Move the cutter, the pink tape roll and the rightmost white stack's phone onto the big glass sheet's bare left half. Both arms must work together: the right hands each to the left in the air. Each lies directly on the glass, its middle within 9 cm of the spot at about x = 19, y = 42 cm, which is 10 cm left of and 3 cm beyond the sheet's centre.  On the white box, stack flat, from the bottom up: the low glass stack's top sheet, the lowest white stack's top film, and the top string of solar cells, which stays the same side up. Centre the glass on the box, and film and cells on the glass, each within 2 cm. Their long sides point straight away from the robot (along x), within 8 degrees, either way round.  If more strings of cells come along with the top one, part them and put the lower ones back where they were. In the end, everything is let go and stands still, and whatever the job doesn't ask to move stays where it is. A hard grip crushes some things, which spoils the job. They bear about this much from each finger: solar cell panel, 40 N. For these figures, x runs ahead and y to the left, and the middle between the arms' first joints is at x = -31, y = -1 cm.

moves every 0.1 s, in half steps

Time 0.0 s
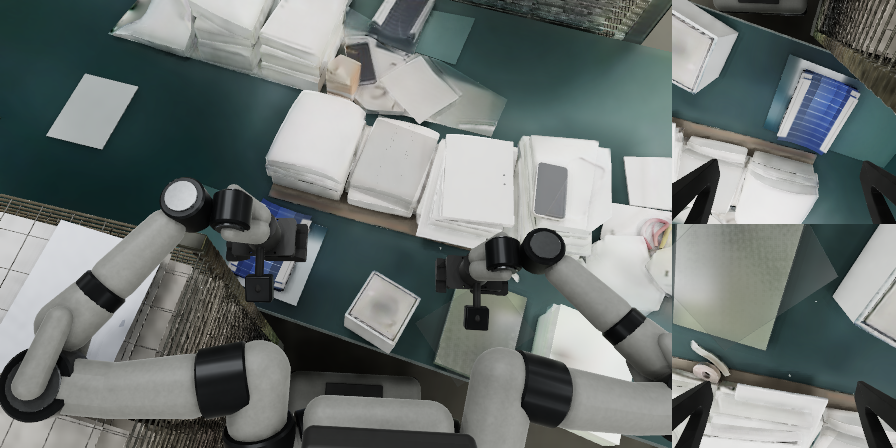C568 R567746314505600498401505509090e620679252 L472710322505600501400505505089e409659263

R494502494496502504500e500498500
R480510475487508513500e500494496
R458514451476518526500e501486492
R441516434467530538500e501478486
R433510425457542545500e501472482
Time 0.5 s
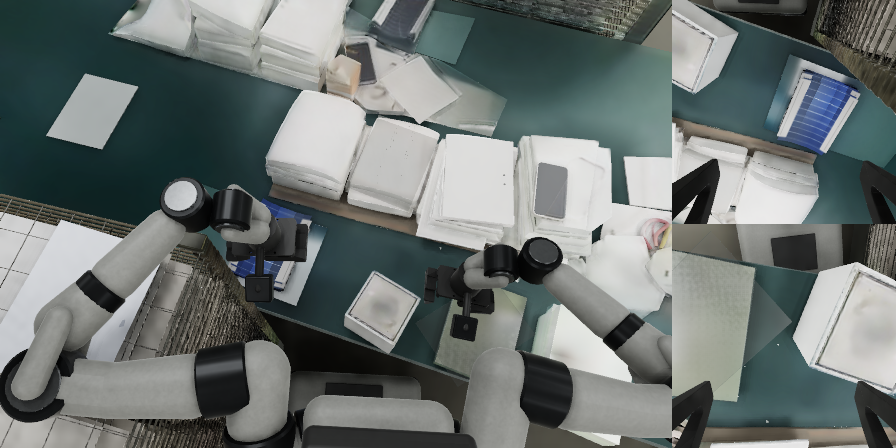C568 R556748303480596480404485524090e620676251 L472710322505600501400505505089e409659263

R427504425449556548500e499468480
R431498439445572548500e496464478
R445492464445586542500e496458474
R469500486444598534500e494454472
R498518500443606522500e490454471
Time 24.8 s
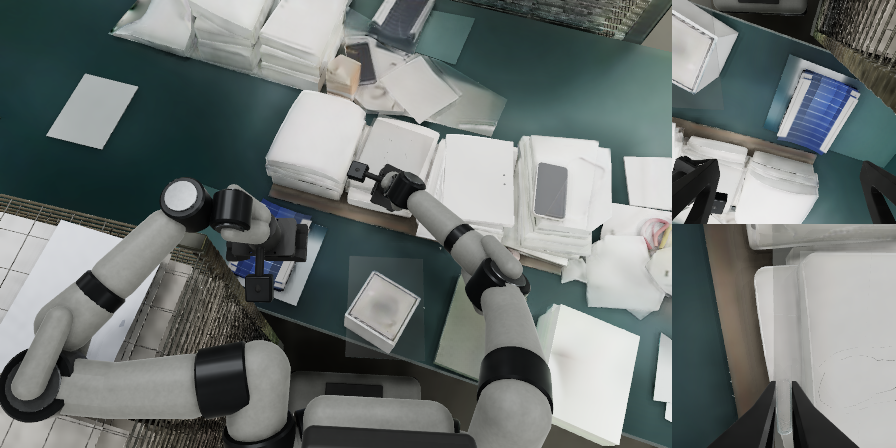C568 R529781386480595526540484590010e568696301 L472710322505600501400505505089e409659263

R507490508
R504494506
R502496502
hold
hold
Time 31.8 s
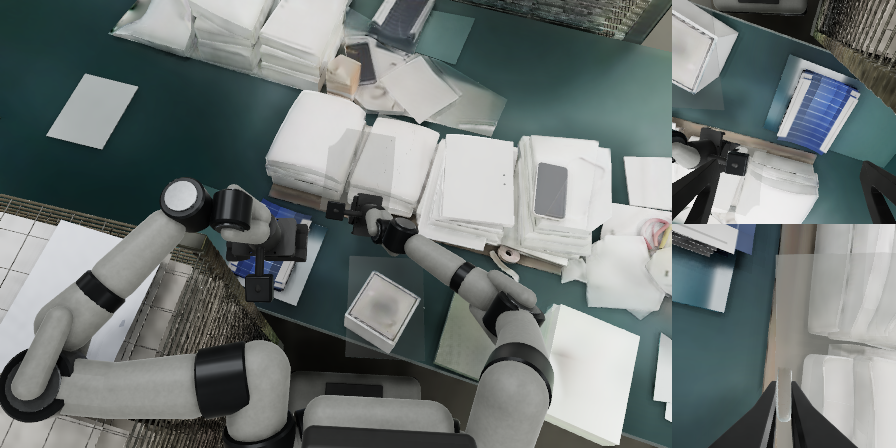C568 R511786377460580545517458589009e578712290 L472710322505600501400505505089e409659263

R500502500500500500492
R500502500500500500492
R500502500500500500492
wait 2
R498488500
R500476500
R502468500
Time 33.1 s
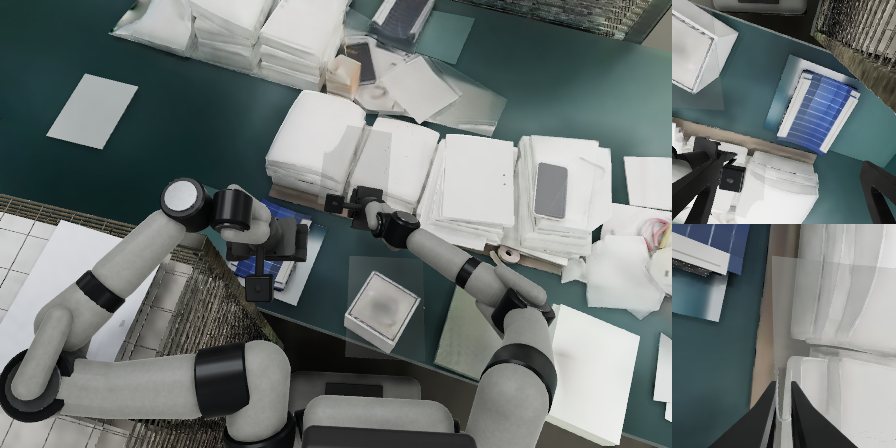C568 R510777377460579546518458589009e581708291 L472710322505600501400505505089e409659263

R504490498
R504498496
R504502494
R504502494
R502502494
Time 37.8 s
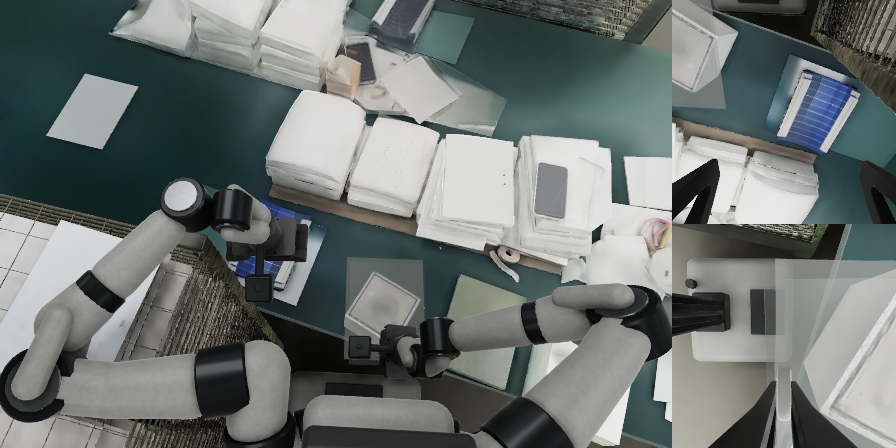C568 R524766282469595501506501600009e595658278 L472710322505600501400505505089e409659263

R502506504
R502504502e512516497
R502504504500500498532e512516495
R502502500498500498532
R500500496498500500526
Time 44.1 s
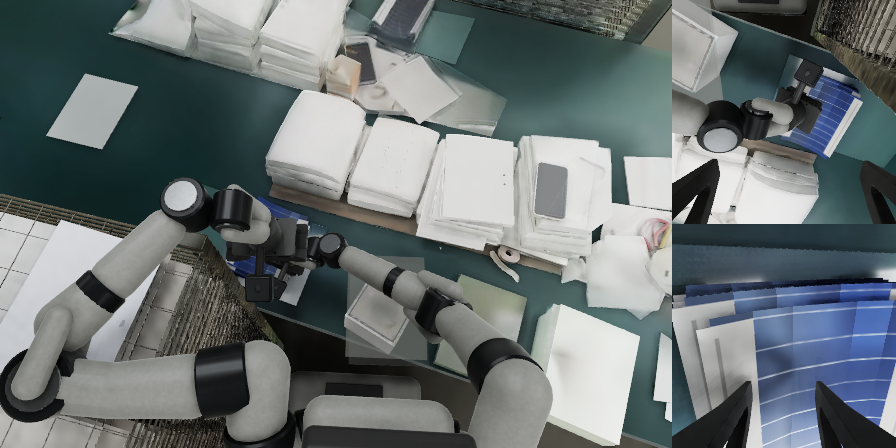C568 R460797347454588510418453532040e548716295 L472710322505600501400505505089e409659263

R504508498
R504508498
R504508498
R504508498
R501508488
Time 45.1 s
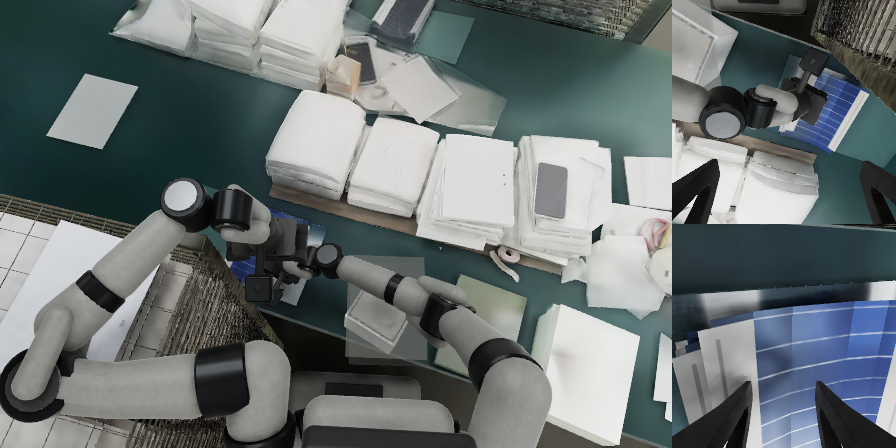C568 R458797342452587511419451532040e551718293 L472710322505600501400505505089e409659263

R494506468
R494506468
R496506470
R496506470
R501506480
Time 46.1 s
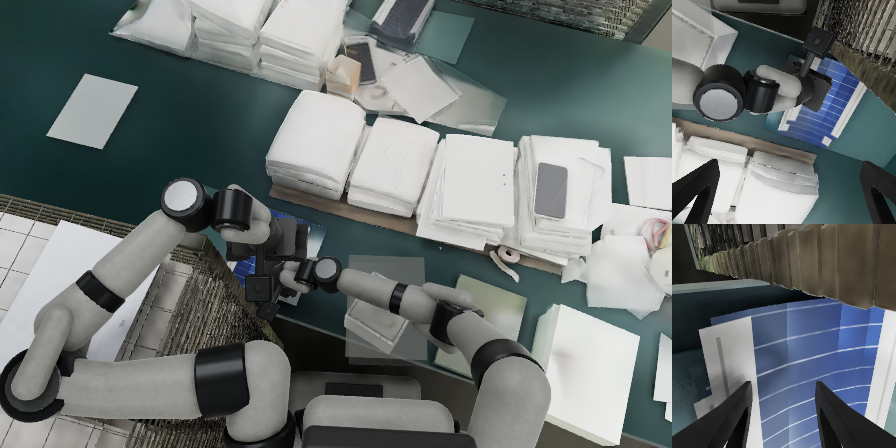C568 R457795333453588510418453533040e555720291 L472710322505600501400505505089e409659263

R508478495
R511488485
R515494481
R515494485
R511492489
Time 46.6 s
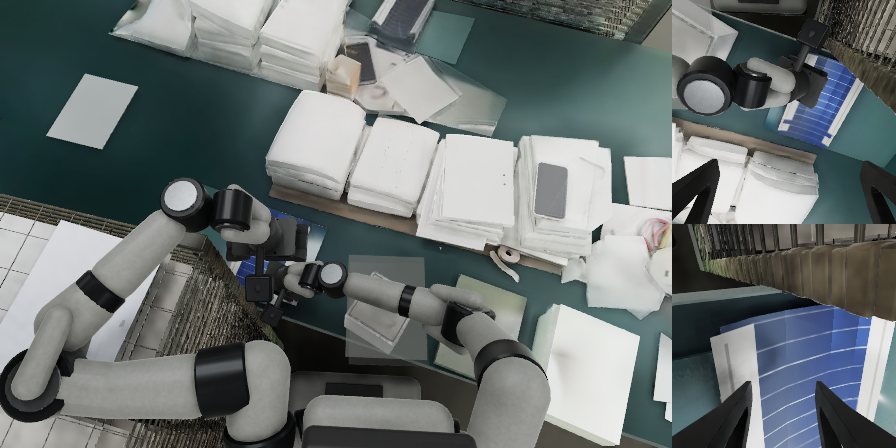C568 R459794330453588510418453533040e560720290 L472710322505600501400505505089e409659263

R507492489
R505492492
R505492492
R505492492
R507494489
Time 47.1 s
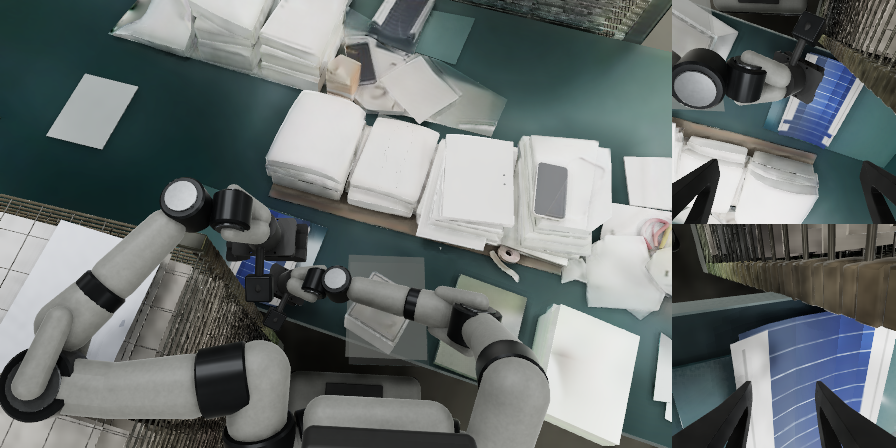C568 R461793327453588510418453533040e563720289 L472710322505600501400505505089e409659263

R505494492
R506494494
R504492494
R503492492
R503492492
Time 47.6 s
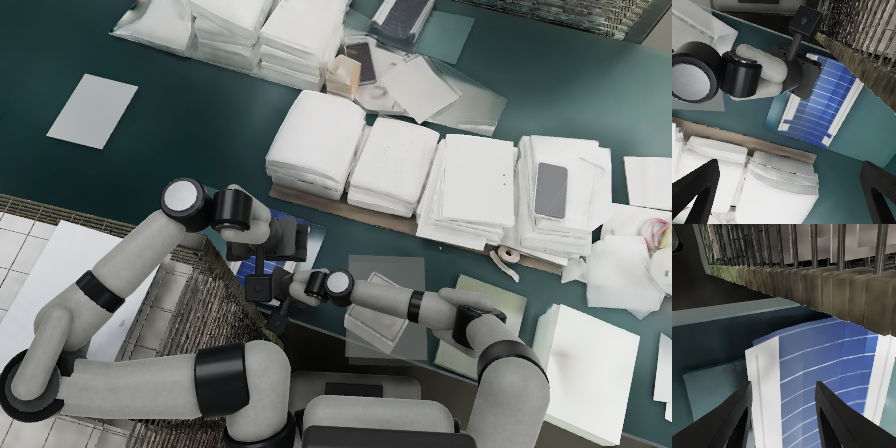C568 R462793325453588510418453533040e565720289 L472710322505600501400505505089e409659263

R504492494
R504492494
R505494492
R505494492
R506494494
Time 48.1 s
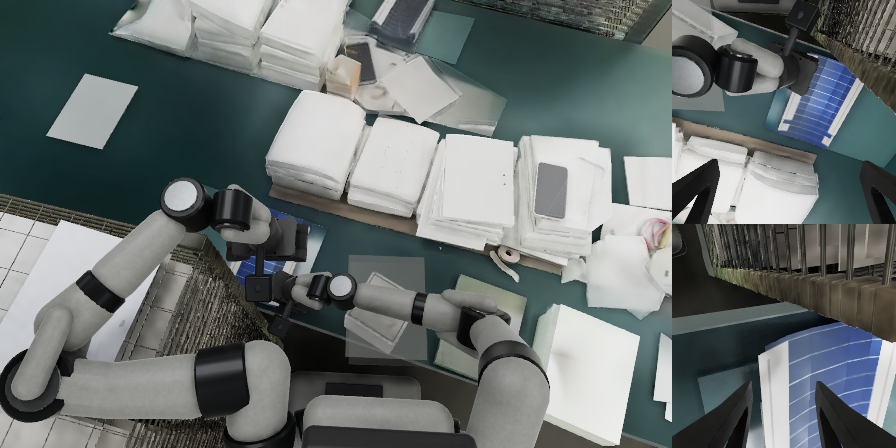C568 R464793323454588510418453533040e567720288 L472710322505600501400505505089e409659263

R502492496
R500492498
R498494498
R498494500
R498494500
R498494500
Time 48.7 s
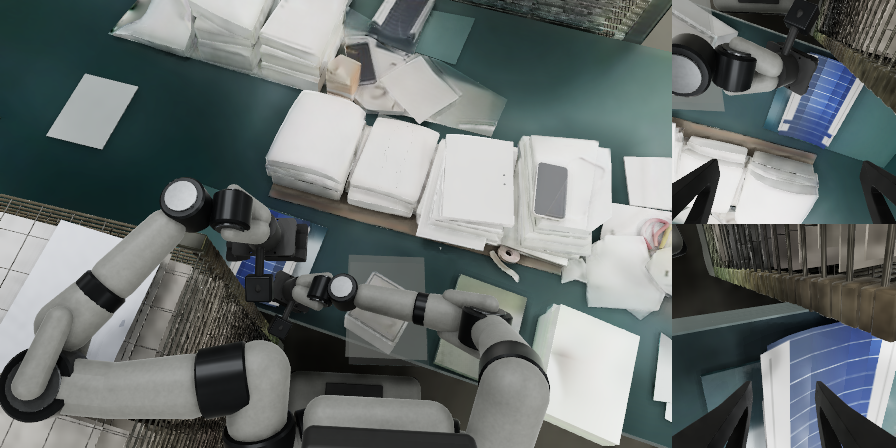C568 R464792323454588510418453533040e567719288 L472710322505600501400505505089e409659263

R500496500
hold
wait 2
R498512498
R496524496
R492530495500496502500
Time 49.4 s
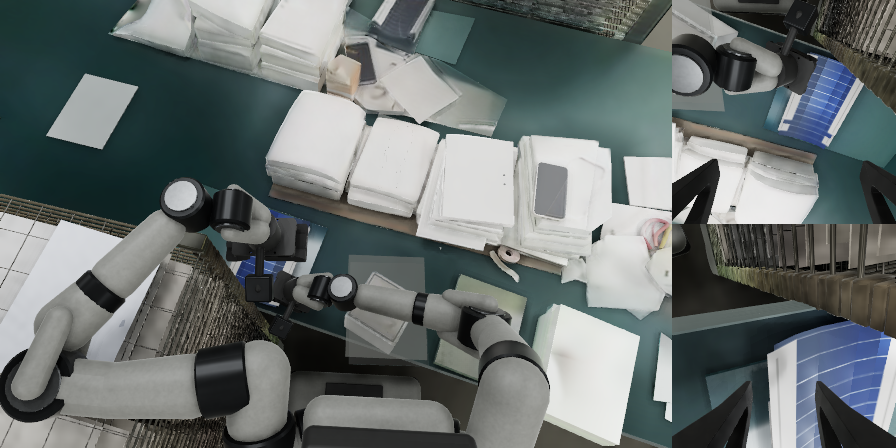C568 R465794323455589510417454533040e567719288 L472710322505600501400505505089e409659263

R487530491500494502500
R485518493
R486512497
R486510499
R488508499
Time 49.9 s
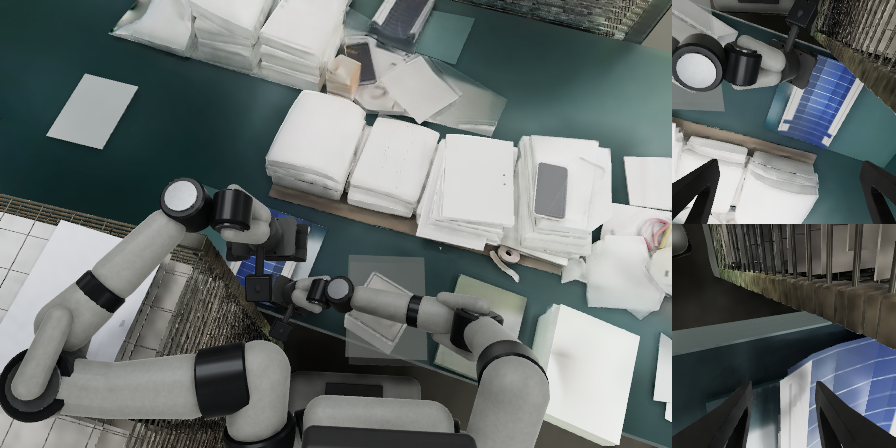C568 R464800322455589509417455532040e564721288 L472710322505600501400505505089e409659263

R488504499
R490500501
R492500501
R492500501502498504494
R492498501502498504494
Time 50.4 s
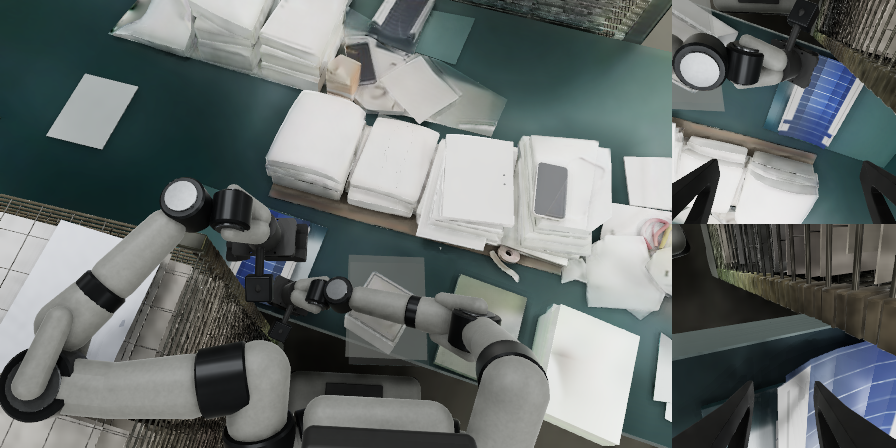C568 R463800322455589509417454531036e563722288 L472710322505600501400505505089e409659263

R494498500500500502488
R494498500500500502488
R496498498500500502488
R498498500500500502488
R498494502502500504489
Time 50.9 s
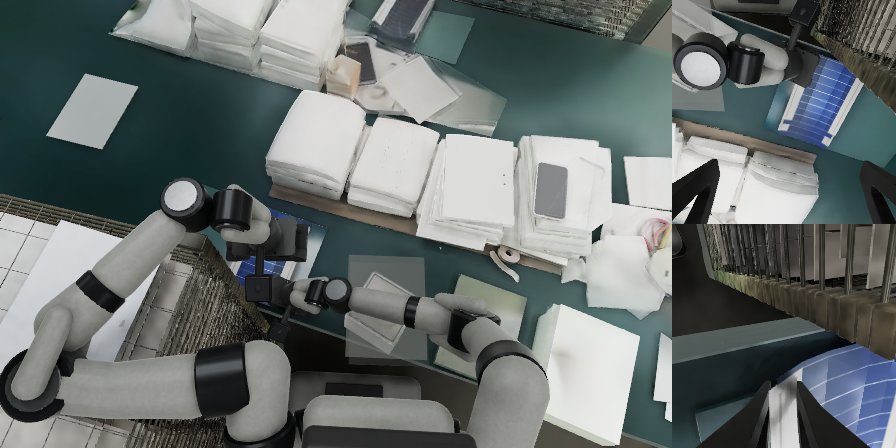C568 R462800322453588509417453530016e563722288 L472710322505600501400505505089e409659263

R500490502502500504491
R500486502502500506492
R504486502502500506493
R504486504502502506494
R506486506502502506494
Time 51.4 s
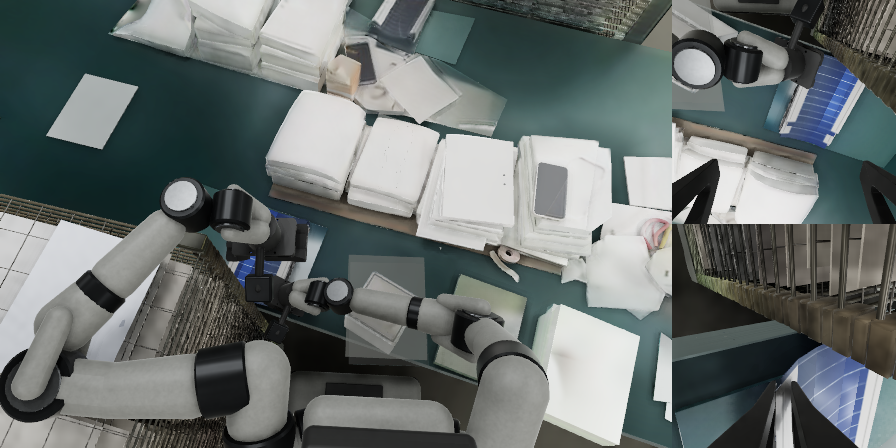C568 R459795321447584510421446529009e565722287 L472710322505600501400505505089e409659263

R504484506503502508495
R503482508505502508495
R501480508505502508495
R499478510505502510495
R499476512505502508504
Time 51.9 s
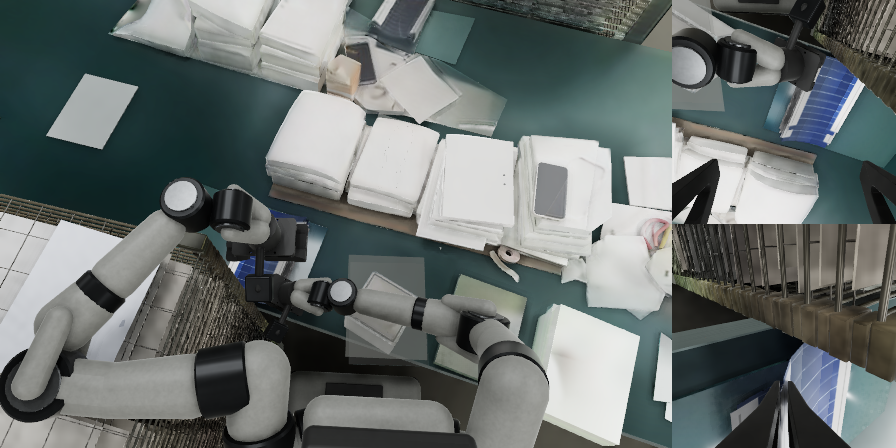C568 R458791322440579513425439527005e567722287 L472710322505600501400505505089e409659263

R497474512505502508500
R497478510504500506500
R503478512502502502504
R507474516
R509470517
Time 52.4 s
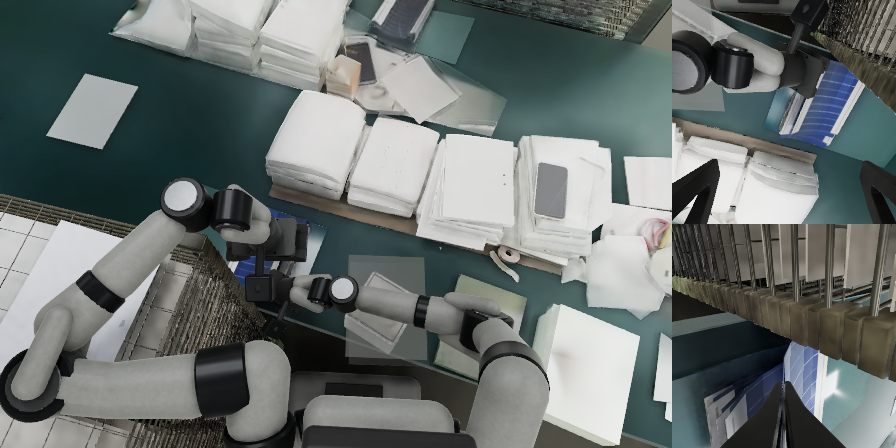C568 R456784323436576515429435526002e568720287 L472710322505600501400505505089e409659263

R511472515
R511472513500500498504
R509474513
R507472514
R507472510
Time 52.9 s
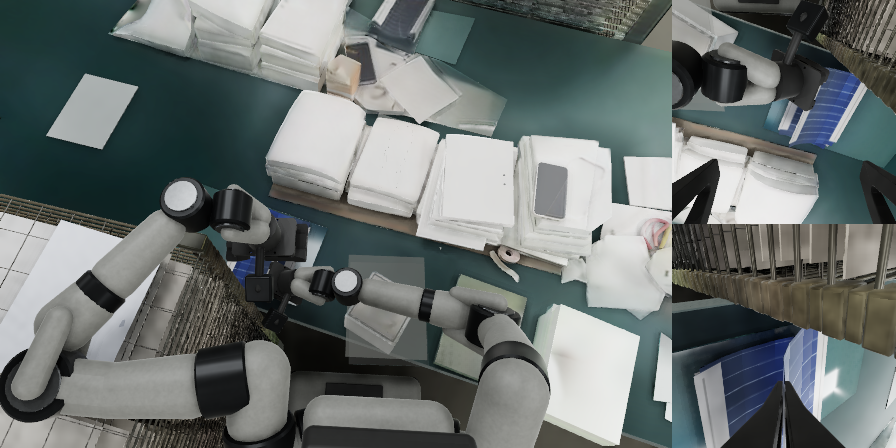C568 R458778326437576515428435526002e570718289 L472710322505600501400505505089e409659263

R507470512
R509468515
R509468511
R507472512
R507484508
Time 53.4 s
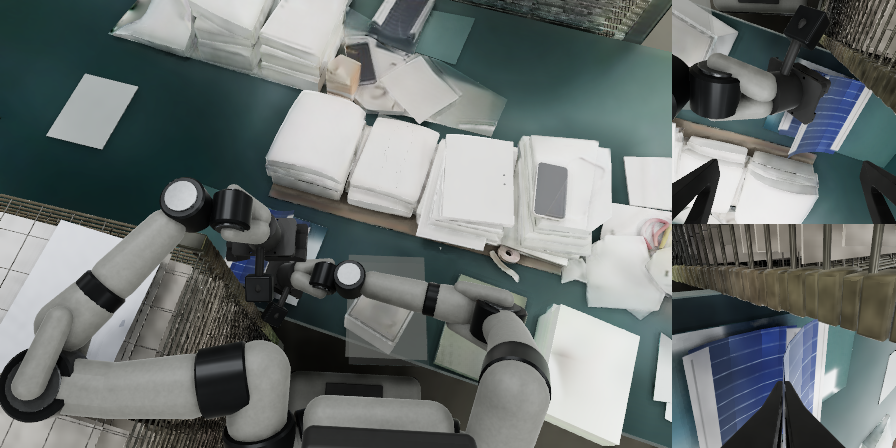C568 R458771328436576515428435526002e572715290 L472710322505600501400505505089e409659263

R506494506
R504500502
R504500502
hold
R502498502
hold
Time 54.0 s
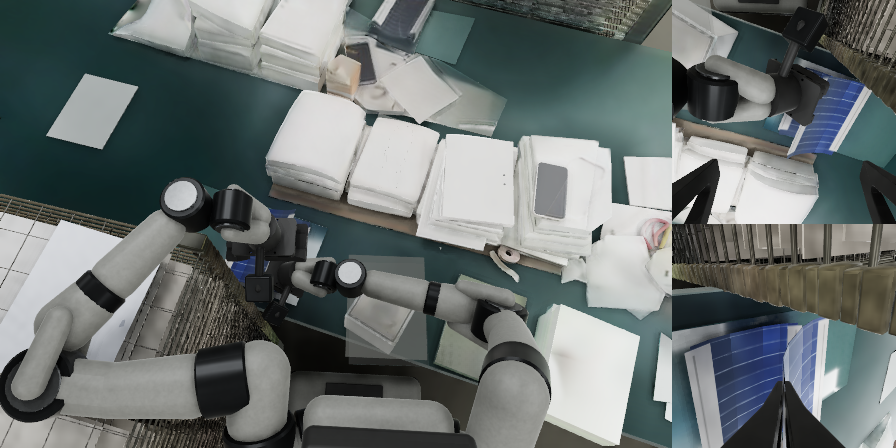C568 R459770328437576514428436526002e573714290 L472710322505600501400505505089e409659263

hold
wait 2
R500496504500502502500e502502498
R503490508499502508500e508508493
R505482516499504514500e513518485
R510478521498506522500e518528477
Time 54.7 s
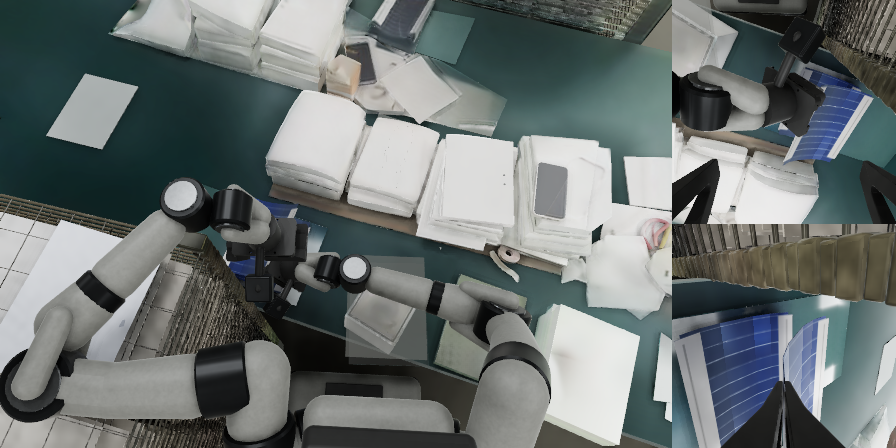C568 R460767331433572516433431528002e574716288 L472710322505600501400505505089e409659263

R516470525498508528500e524536468
R531468536498510532500e529540460
R547468541500510534500e533544452
R567474541502512534500e536546441
R587480538506514534500e539546431
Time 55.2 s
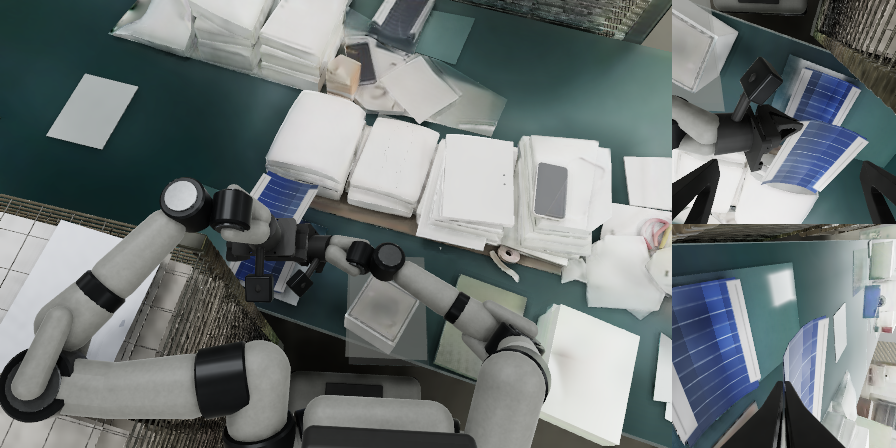C568 R471756344417549525459415532002e582725277 L472710322505600501400505505089e409659263

R606490531508516531500e541544423
R622502517510514527500e540540415
R630510499512512521500e540534409
R637518478513510517500e539528405
R633522456515504511500e537520403
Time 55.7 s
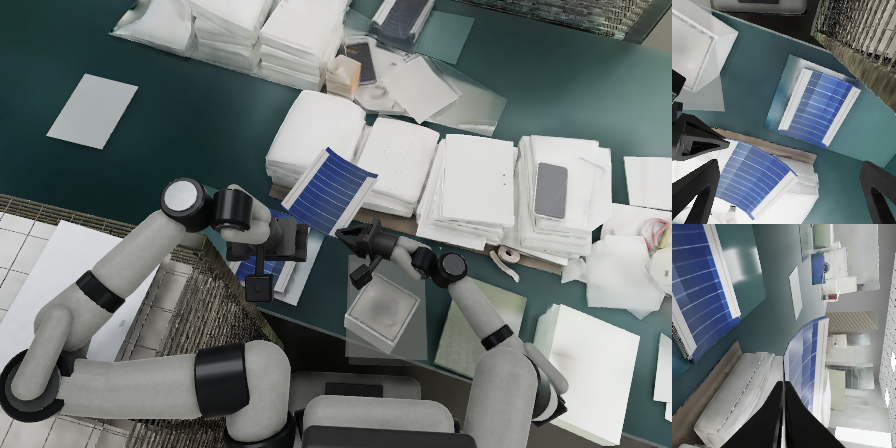C568 R505753348412527540481405523002e592733257 L472710322505600501400505505089e409659263

R628530435514500505500e535510401
R614528416512494501500e533502403
R597526399510488497500e532494408
R582524388508482493500e528486414
R565522377503478492500e526480420
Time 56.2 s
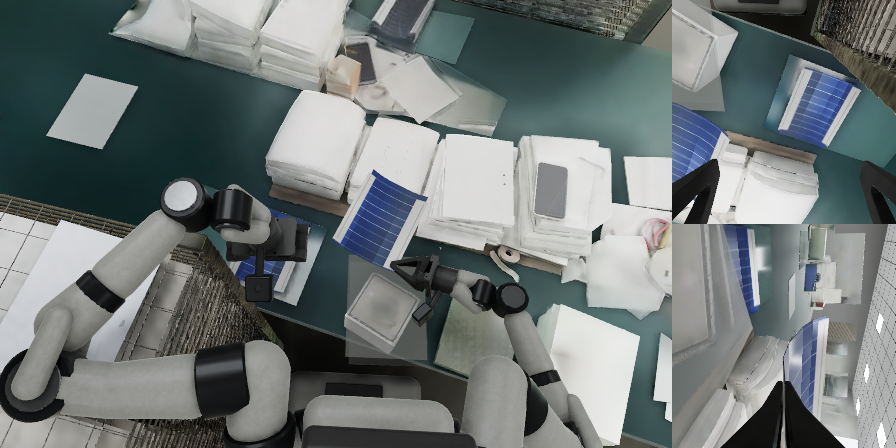C568 R533756328410524536477403509002e600732235 L472710322505600501400505505089e409659263

R551520374501476492500e523474426
R537518373497472492500e522472436
R527514378493470492500e518472447
R520510386493470492500e515472457
R515506397491472493500e513474463
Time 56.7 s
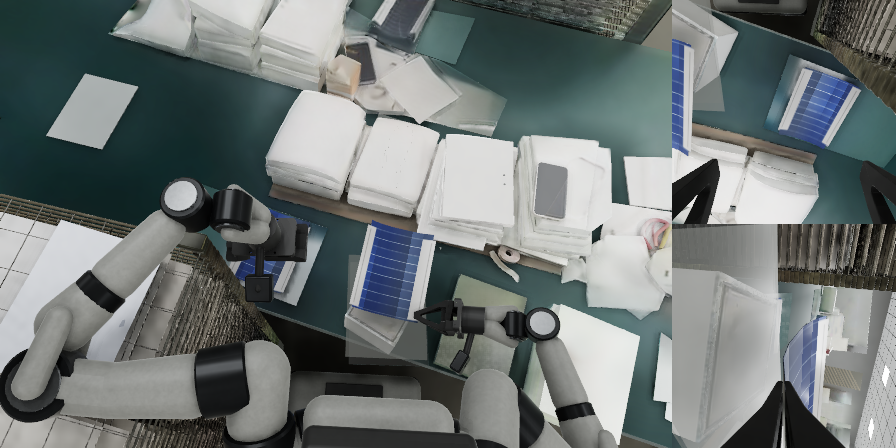C568 R542758302407532517468405503002e605726222 L472710322505600501400505505089e409659263

R510504409492474495500e510478471
R507500425492480499500e508482477
R504502444492484499500e505486484
R501504464494490498500e503492492
R499500484e502496496
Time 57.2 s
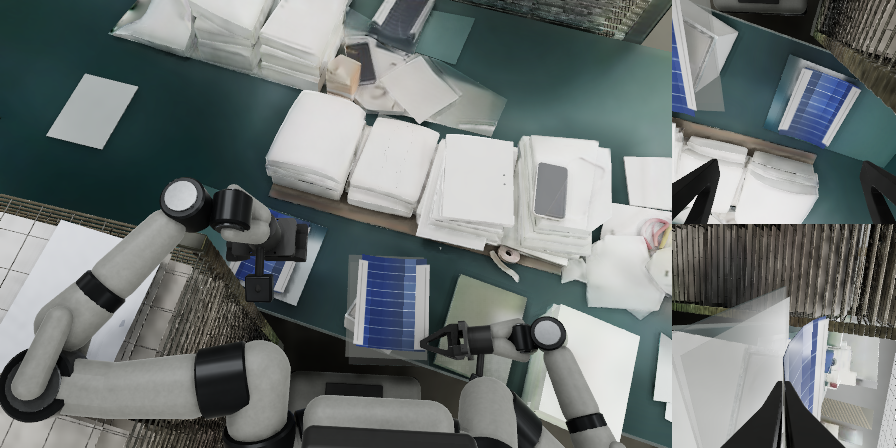C568 R544758287407537501463407502002e607722217 L472710322505600501400505505089e409659263

R499498492
R500500494
R500500494
R498500494
R498500494
R498500494
R500500496
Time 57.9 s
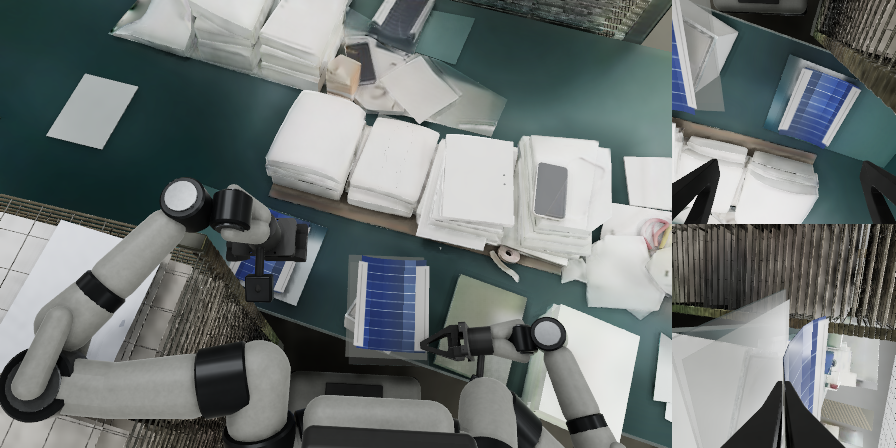C568 R544758286407536500464407502002e607722217 L472710322505600501400505505089e409659263

hold
hold
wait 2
R500512498
R498524496500498500500
R496530496
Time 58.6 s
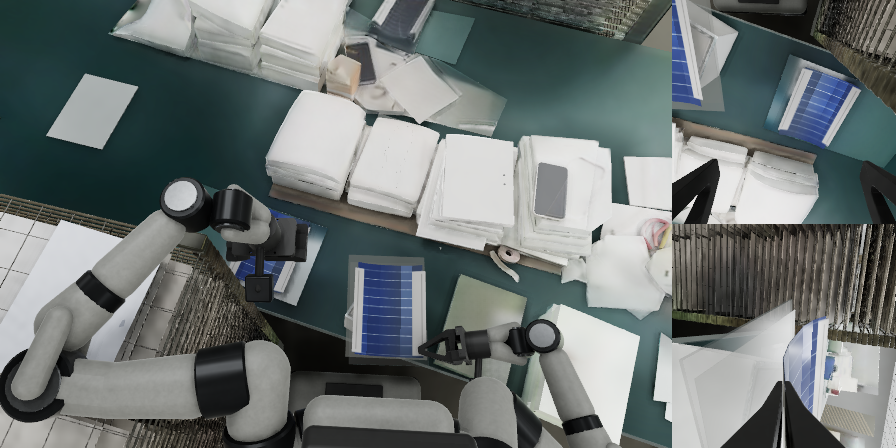C568 R543761284407536498464407502002e606723217 L472710322505600501400505505089e409659263

R500526502502498502500
R502514502
R500512504
R500518506
R500518504
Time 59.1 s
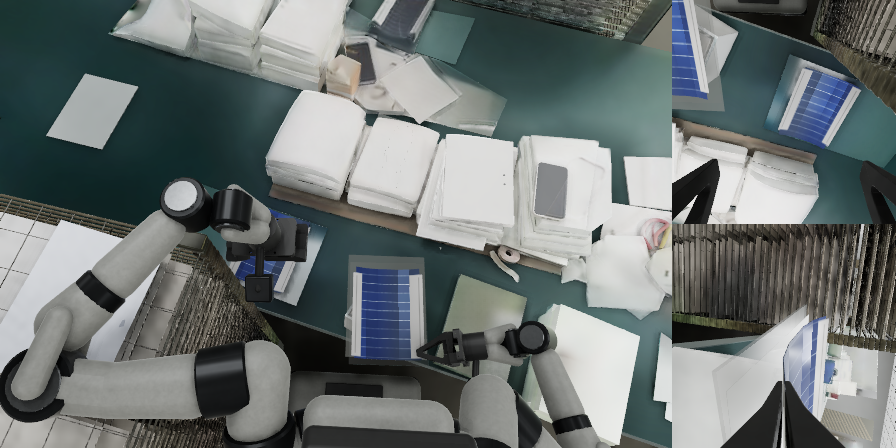C568 R543766284407536496464407501002e604726217 L472710322505600501400505505089e409659263

R500510506
R504492506500502500540e514484505
R508478505500502500540e520478503
R514476503502500496533
R508486499500500496512
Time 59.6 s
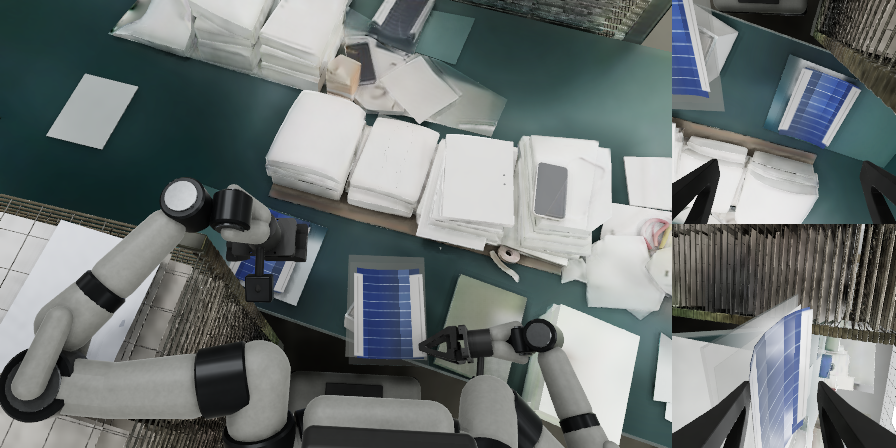C568 R545762285406535498465406501043e606724217 L472710322505600501400505505089e409659263

R512488497500500498510
R520488499500500498508
R524486500500500500505
R520484499
R520484501
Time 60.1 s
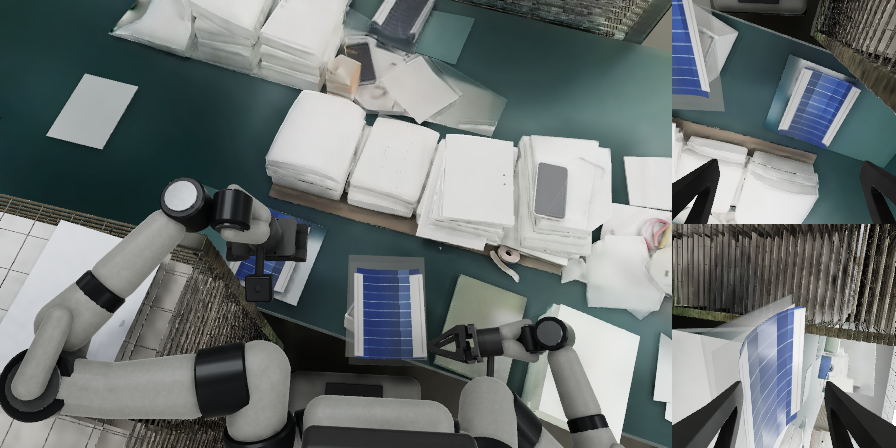C568 R549758285407536497464407500051e606723217 L472710322505600501400505505089e409659263

R522484500e492508497
R524482500e490512497
R520486505
R513494507
R504500506
